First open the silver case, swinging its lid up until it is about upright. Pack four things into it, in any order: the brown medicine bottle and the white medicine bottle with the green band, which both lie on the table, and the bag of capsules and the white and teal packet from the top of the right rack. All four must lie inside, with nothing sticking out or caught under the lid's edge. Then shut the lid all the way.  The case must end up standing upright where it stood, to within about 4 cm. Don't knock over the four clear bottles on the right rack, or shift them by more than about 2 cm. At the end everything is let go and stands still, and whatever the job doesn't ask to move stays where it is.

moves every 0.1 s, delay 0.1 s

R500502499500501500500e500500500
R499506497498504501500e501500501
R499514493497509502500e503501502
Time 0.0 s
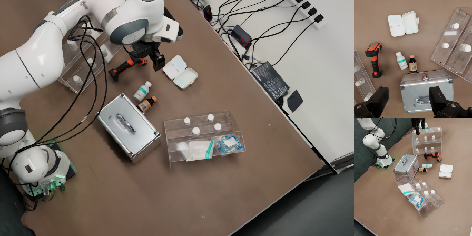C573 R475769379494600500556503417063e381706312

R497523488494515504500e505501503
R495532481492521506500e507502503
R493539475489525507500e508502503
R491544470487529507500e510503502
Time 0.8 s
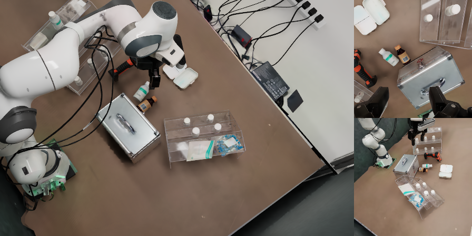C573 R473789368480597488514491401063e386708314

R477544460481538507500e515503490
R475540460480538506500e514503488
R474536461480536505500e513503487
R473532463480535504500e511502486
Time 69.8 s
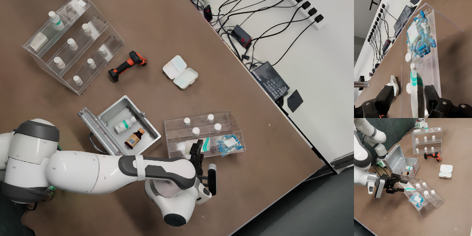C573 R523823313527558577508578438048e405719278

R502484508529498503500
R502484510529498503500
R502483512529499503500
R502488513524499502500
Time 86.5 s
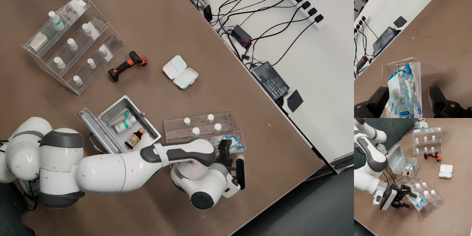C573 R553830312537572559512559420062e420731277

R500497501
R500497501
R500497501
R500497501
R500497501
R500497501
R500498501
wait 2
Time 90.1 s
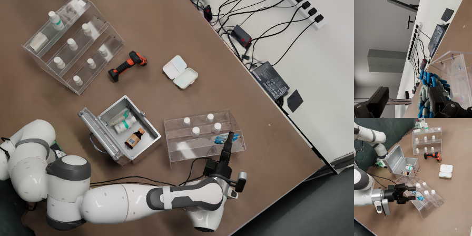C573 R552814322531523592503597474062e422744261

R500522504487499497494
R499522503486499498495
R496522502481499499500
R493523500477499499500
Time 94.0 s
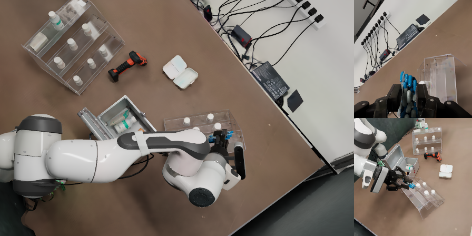C573 R541799318527570566519563425022e407718283

R428496523498470492490
R427495524498469491490
R426494525498469491490
R427493526499469491490
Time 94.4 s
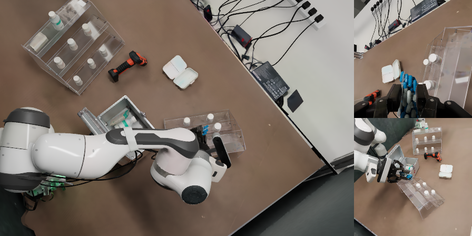C573 R520802323509573568541559431022e399713287

R428493526499469491490
R429493526499469490490
R429493525498469490490
R430494525498469490490
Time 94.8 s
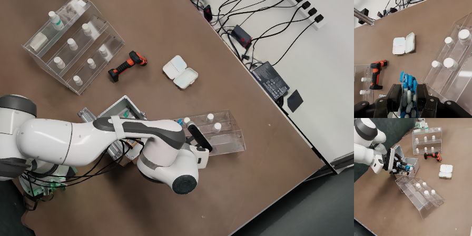C573 R497804328492575566561556444022e391709294

R430495525498468490490
R430496525498468490490
R430497525498467490490
R431497525498467490490
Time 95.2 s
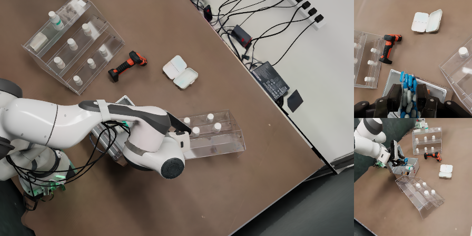C573 R474806334477577559577552463022e380706305

R431498526497467490490
R445505523498472490490
R457511519499477491490
R476521514501484493490
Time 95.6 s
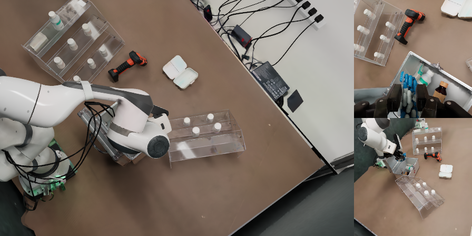C573 R454809338466581548586547482022e369705316

R492529511503489494490
R504535510504492494490
R510537511505493495490
R513537514506493496490
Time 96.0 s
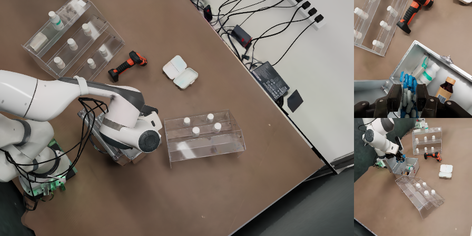C573 R446819338464583543588545486022e365706319

R515537516506494496490
R516538516506494496490
R516538516506494496490
R516535517507494497490
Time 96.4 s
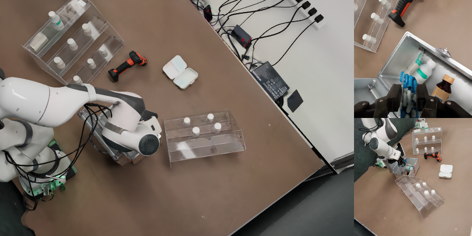C573 R446833337465584542588544486021e371705315

R516534516507494496490
R515532514506494496490
R514530513506494496490
R513519513506494497490
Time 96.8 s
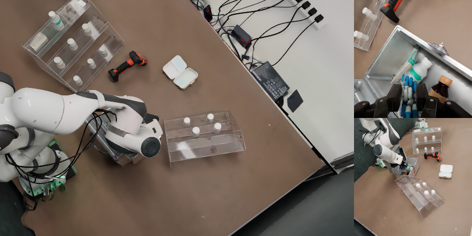C573 R446843338465584542589544487021e379706309

R513508514507494497490
R513500514506495497490
R514496513506495497490
R515494513505495496490
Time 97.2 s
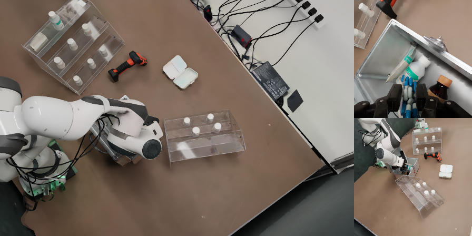C573 R446848338464583543589545488021e385706305

R515493513505496496490
R515493513505496497490
R514494511505498497490
R510495509504499499490
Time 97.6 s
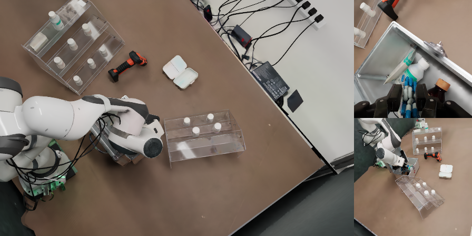C573 R448848340464583543590543492021e385707304

R505497506
R502498504
R499499502
R498499501
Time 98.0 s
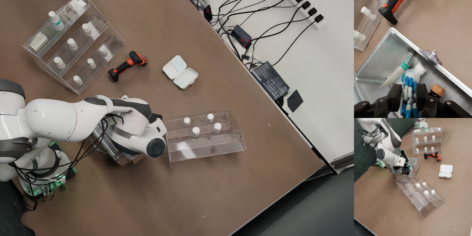C573 R450847341465582545590542494021e387707303

R498499500
R498499500
R498499500
R498499500
R497499499
R498499499
R498499499
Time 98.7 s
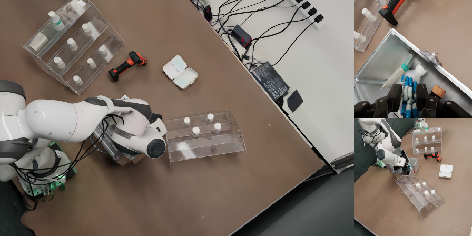C573 R450847342464582546590543494021e387707302

R499499499
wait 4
R499500499499500499525
R499500499499500500525
R498501499499500500525
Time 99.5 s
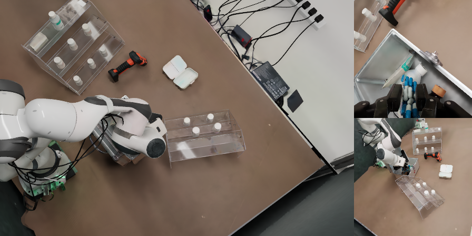C573 R450847342465582545590543494024e387707303

R498501500500500500519
R501487498500500500512
R505471497500500500505
R509457494
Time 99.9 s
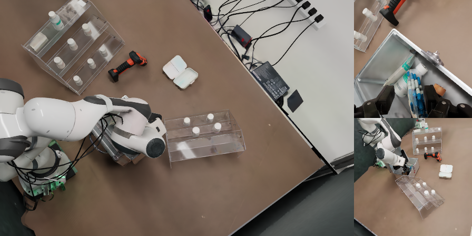C573 R449845342464582545590543494046e385707304

R513449492
R514446491
R514446490
R513447490
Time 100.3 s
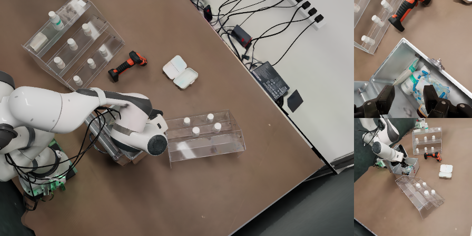C573 R451832341464582545590543495046e378705310

R514448490
R511463492
R509478494
R506491495500503501500
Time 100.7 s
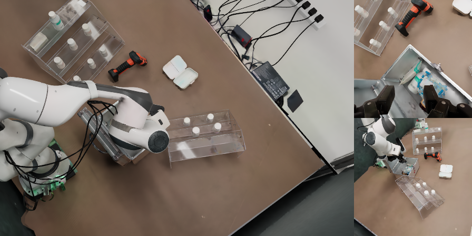C573 R454818339465582544591541496046e372705315

R505497496500503502500
R505499496500503502500
R505499496500503502500
R505499496500503502500
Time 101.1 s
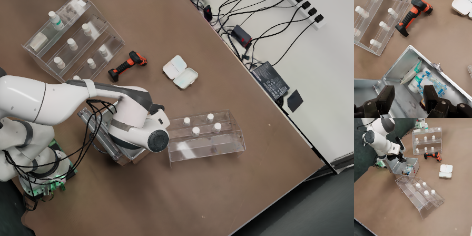C573 R454817339465583544591541495046e371705315

R504499498
R503499499
hold
hold
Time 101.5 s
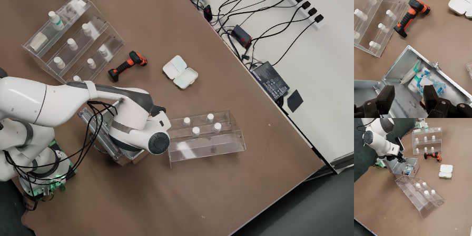C573 R455816338465582545590542493046e372705315

hold
R499501499
R499501498
hold
